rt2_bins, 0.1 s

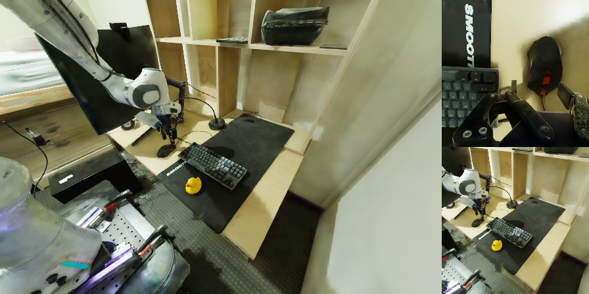R 491 170 82, -6 2 -100, 2 100 2, 64. Camera 162 -418 552, 62 45 -65, 58 -81 -1

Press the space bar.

0 129 119 127 128 131 128 188
